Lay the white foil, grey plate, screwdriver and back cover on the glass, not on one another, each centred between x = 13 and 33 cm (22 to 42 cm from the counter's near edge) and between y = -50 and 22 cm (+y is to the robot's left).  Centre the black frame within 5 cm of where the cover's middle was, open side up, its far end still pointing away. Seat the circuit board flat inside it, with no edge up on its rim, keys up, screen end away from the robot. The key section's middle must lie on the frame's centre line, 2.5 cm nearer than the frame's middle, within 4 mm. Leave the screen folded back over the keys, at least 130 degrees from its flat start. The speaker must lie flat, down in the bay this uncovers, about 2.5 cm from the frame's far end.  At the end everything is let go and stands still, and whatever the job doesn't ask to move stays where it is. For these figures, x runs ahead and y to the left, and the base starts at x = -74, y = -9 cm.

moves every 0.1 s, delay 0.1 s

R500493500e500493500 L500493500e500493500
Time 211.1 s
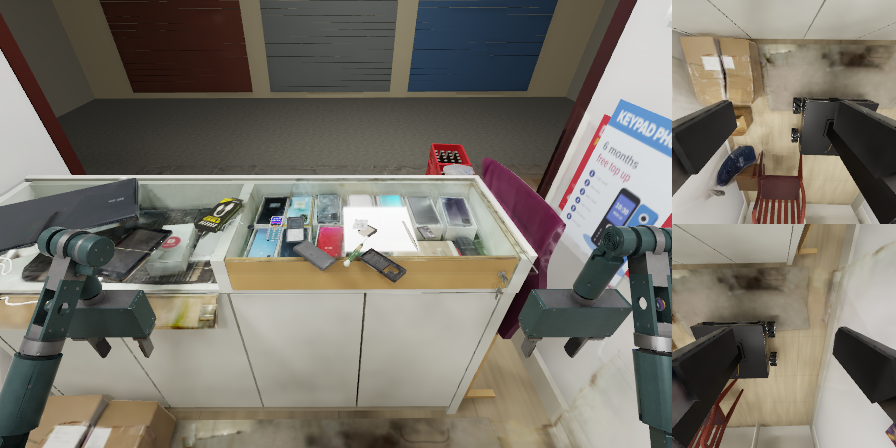C537 R608653340502600498600498498080e615635277 L393654342498600498600502501080e389636279 E500537

R501486499e501486500 L500489498e500487499
R501482499e501482500 L500485498e500483498
R500482500e501482500 L500484498e500483499
R500483500e501482500 L500484498e500483499
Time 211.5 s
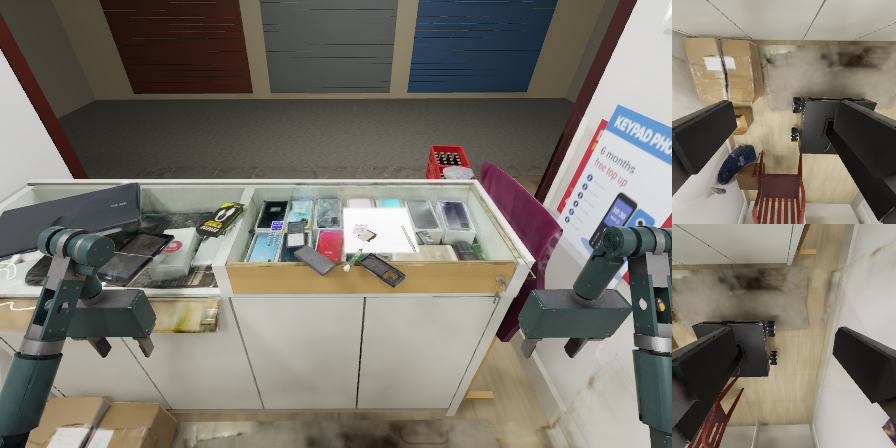C538 R603652337502600498600498499080e610635274 L388652337498600498600502502080e385635275 E500537

R501483500e500482500 L500485499e500483499
R501482499e500482500 L500484499e499483499
R500482500e501482500 L500484498e499483499
R500482500e501482500 L500484498e500483499
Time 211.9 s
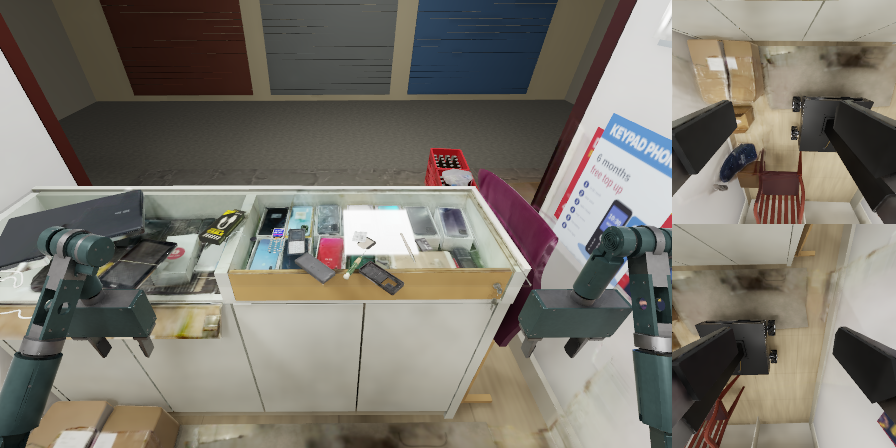C536 R610647343502600498600498498080e617630280 L395648344498600498600502501080e392631281 E500537

R501482499e500482500 L500484499e500483499
R501482500e500482500 L500484499e500483499
R500483500e501482500 L500484498e500483499
R500483499e501482500 L500484498e500483499
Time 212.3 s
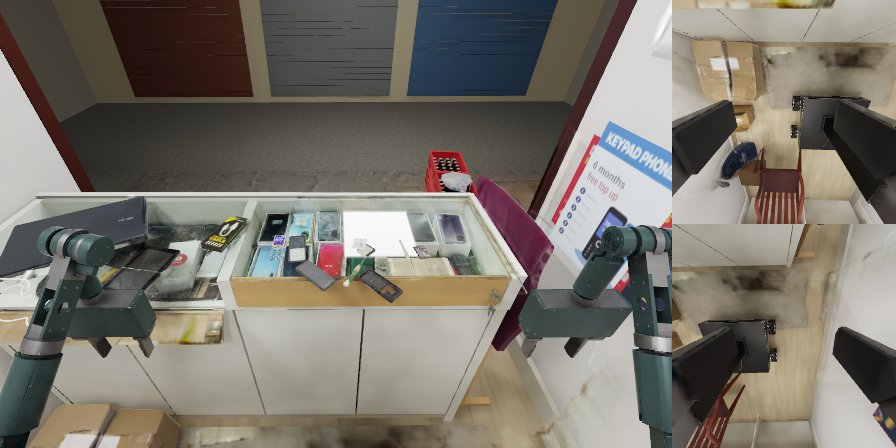C537 R609651341502600498600498499080e616633278 L393651341498600498600502501080e390634279 E500537

R500482499e501482500 L500484499e499483499
R500482500e500482501 L500485499e499483499
R501482500e500482500 L500484499e500483499
R501483500e501482500 L500484498e500483499
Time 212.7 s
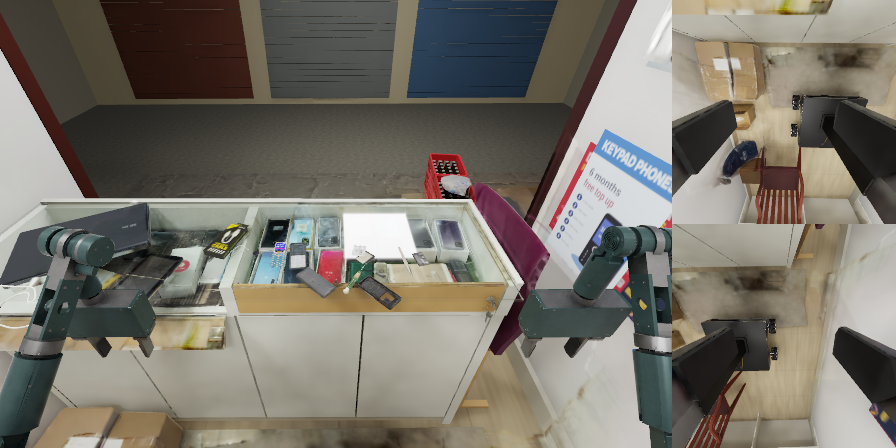C537 R608652339502600498600498498080e615635277 L393653341498600498600502501080e389636278 E500537

R500482500e501482500 L500484498e500483499
R500482499e500482500 L500485499e500483499
R501485499e500485500 L500487499e500485499
R501492500e501491500 L500493498e500492499
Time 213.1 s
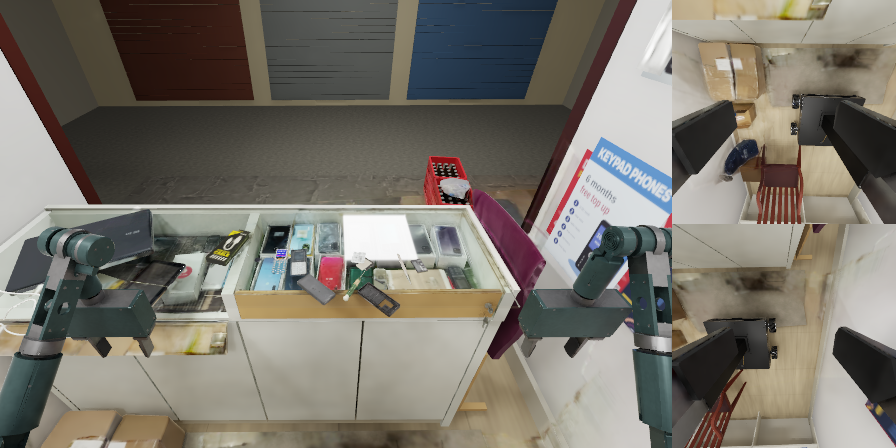C536 R603648344502600498600498499080e610631282 L387648345498600498600502501080e384632282 E500537

R500498500e500496499 Le500496497
Re500496497 Le500497496
Re500496498 L500502499e500497496
Re500496498 Le500497496
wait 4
B504503494
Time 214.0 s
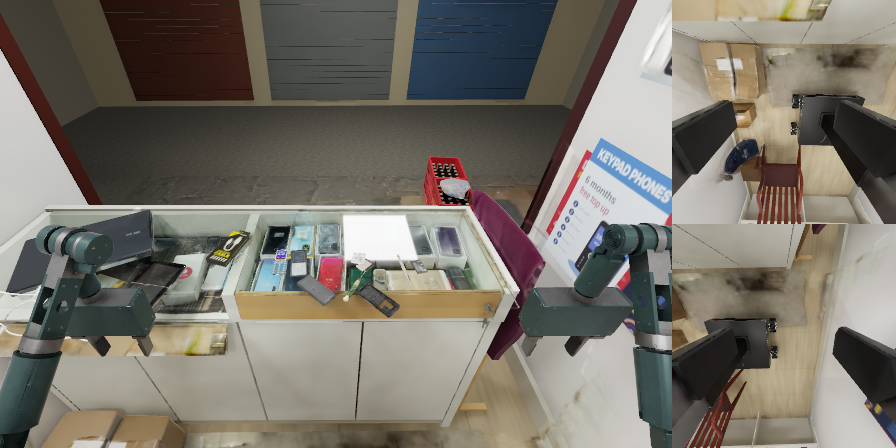C536 R602648344502600498600498499080e610631282 L387649345498600498600502501080e384632283 E500537

B507506488
B511509483
B514511481
B515512479
B515512479
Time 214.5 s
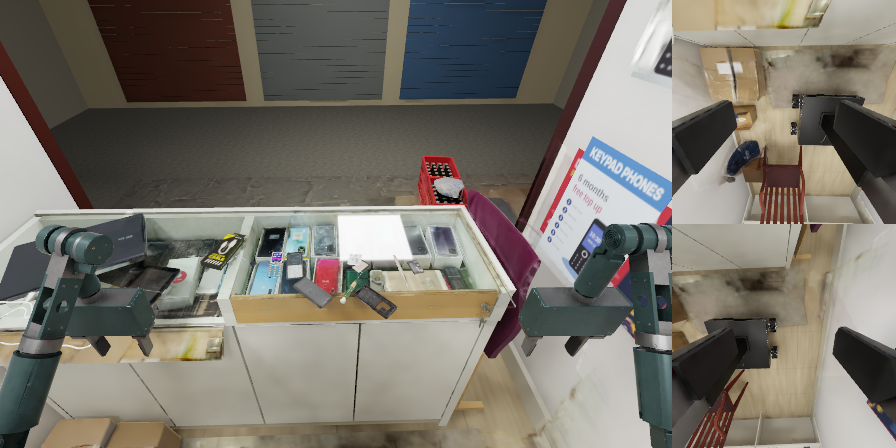C537 R606652341502600498600498497080e613635279 L391652344498600498600502500080e387636282 E500537

B515512479
B514512479
B514512479
B514512479
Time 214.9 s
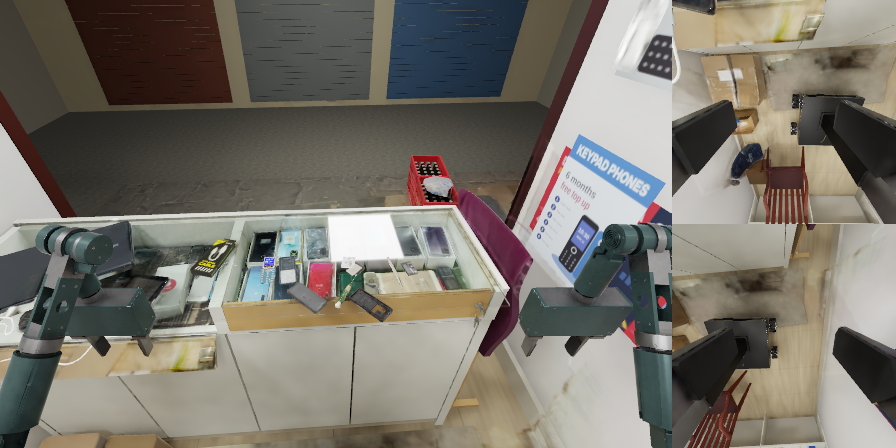C537 R607651342502600498600498498080e614635280 L392652343498600498600502501080e388636281 E500537

B515512478
B515512478
B515512478
B515512479
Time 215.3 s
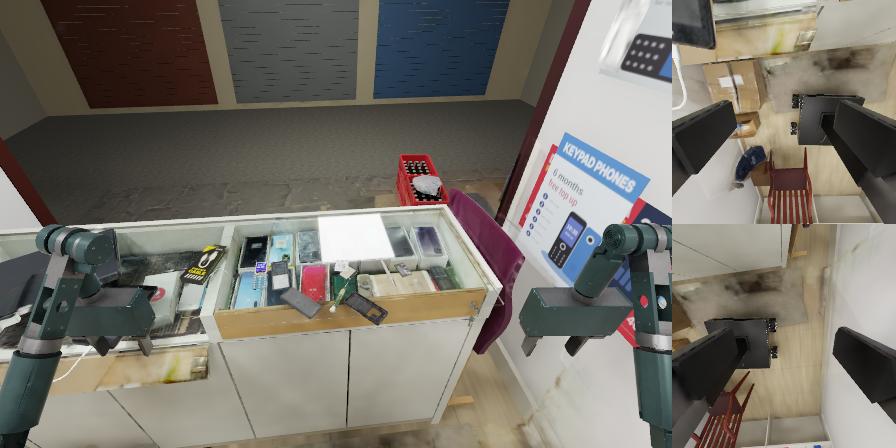C537 R608652341502600498600498498080e615635279 L393652343498600498600502501080e389636281 E500537

B514512479
B514512479
B514512479
B515512479
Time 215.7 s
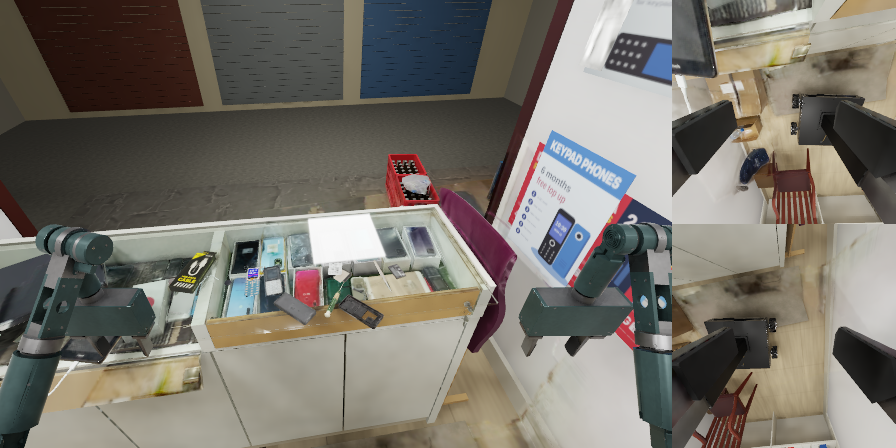C537 R611648338502600498600498497080e618631276 L396648342498600498600502500080e392632280 E500537

B515512479
B515512479
B515512478
B514512478
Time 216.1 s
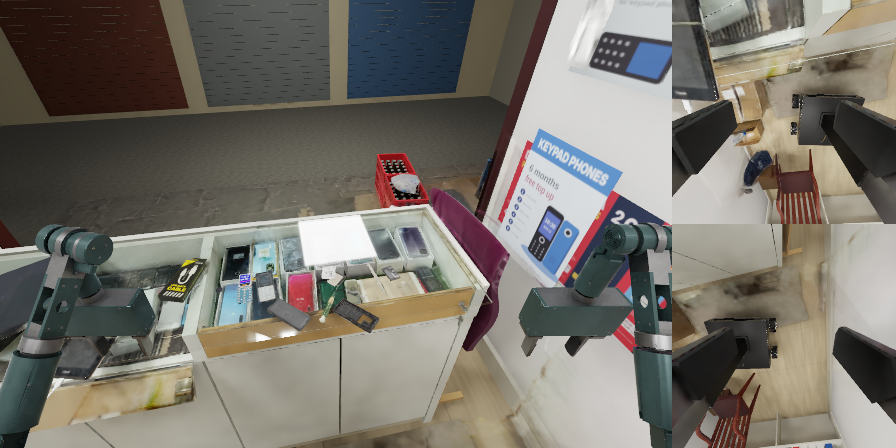C537 R608652342502600498600498499080e615635280 L393653342498600498600502501080e389636280 E500537

B514512478
B514512479
B514511479
B515512479
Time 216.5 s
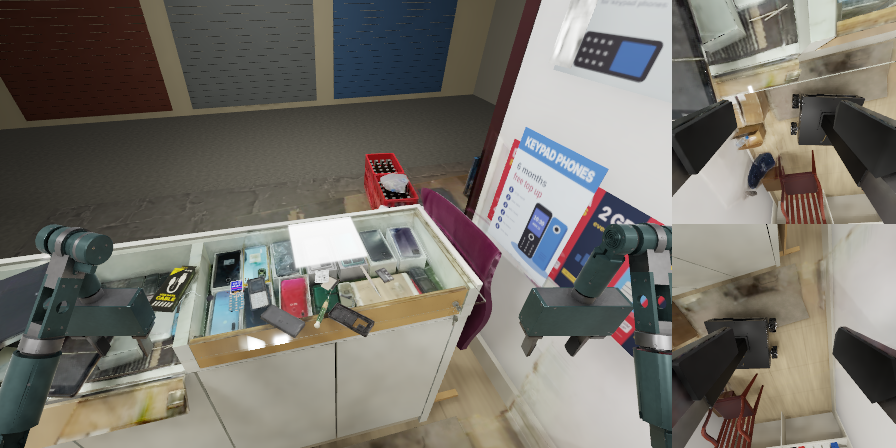C538 R606652336502600498600498498080e613636274 L391653338498600498600502501080e387636276 E500537

B515512479
B515512479
B514512478
B514512479
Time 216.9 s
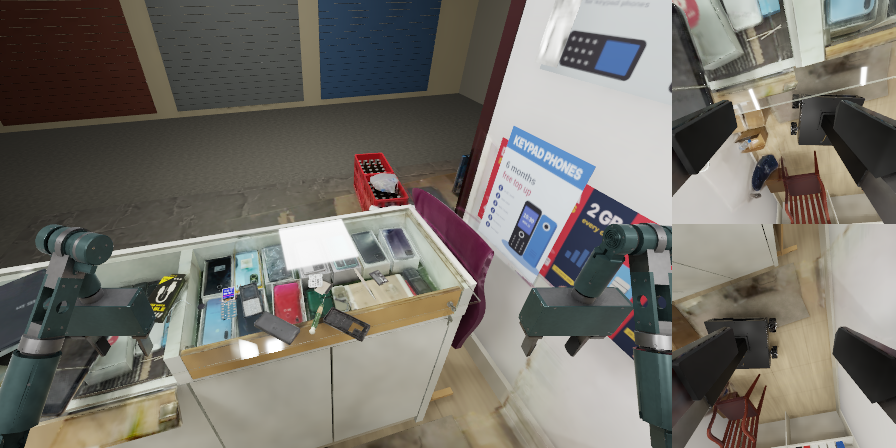C537 R608645340502600498600498497080e614629278 L393646343498600498600502500080e389630281 E500537

B514512478
B514512478
B515512479
B515512479
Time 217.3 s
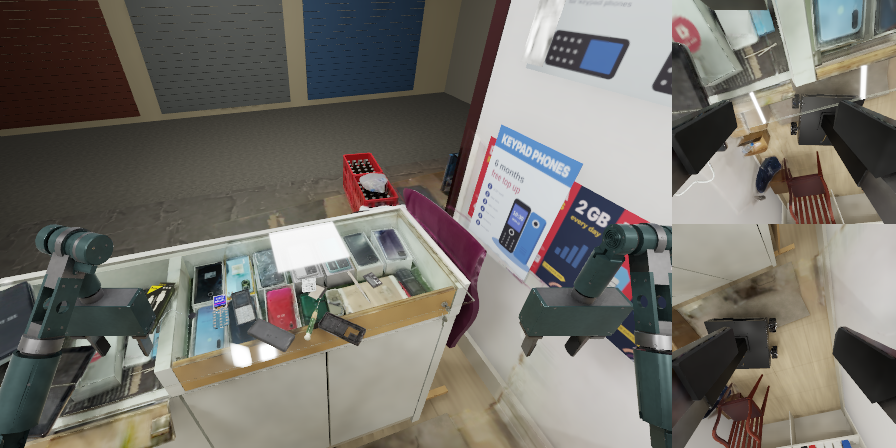C537 R608651340502600498600498498080e614634278 L393652342498600498600502500080e388635281 E500537

B515512479
B514512479
B514512479
B514512479
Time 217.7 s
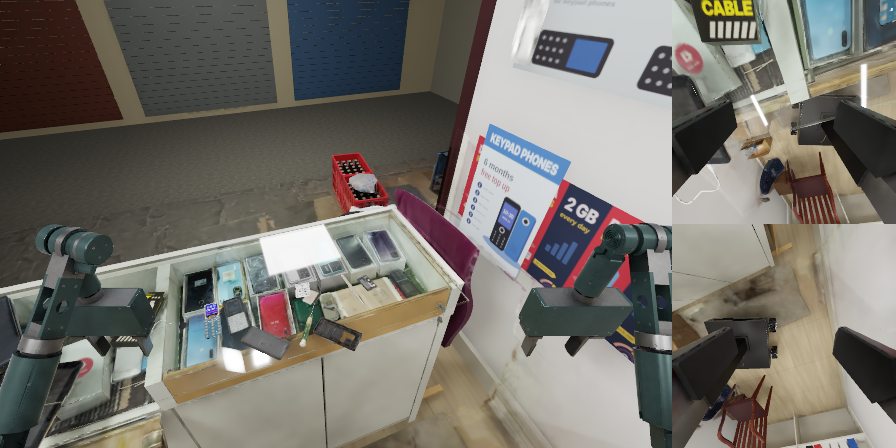C536 R610650344502600498600498500080e618633282 L395651343499600498600502502080e392634281 E500537

B514512479
B514512478
B514512478
B514512478
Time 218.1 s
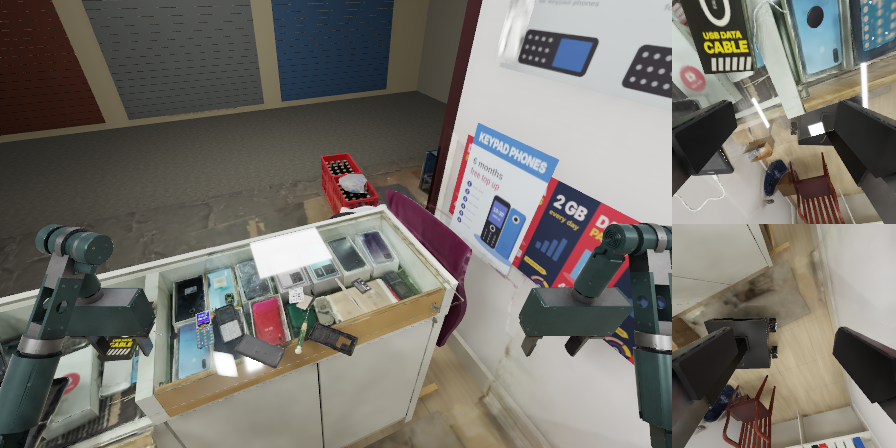C537 R609651340502600498600498498080e616634278 L393652341498600498600502501080e390635280 E500537

B514512479
B514512479
B515512479
B515512479
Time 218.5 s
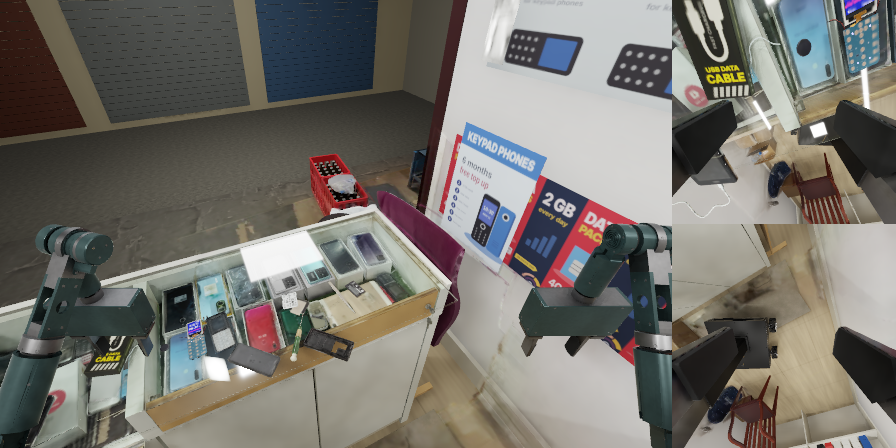C537 R610647346502600498600498500080e618630284 L394648345499600498600502502080e392631283 E500537

B515513479
B514513478
B514513478
B514512478
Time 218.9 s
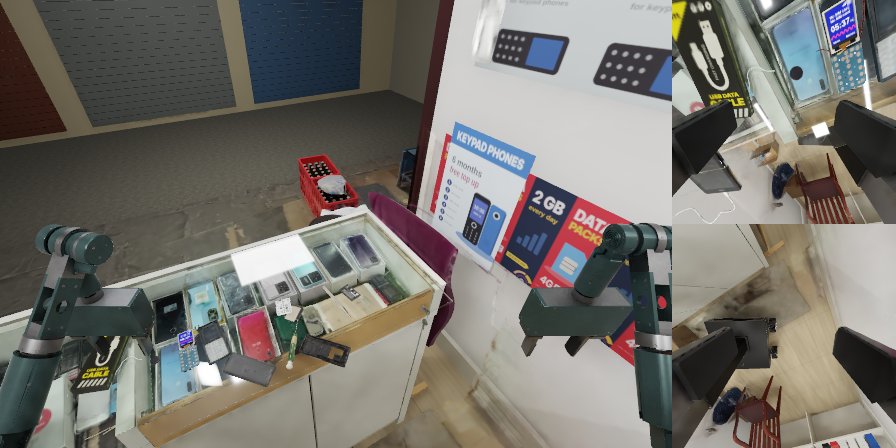C537 R607652342502600498600498499080e615635280 L392653341498600498600502502080e389636280 E500537

B510509484
B507506490
B503503495
hold
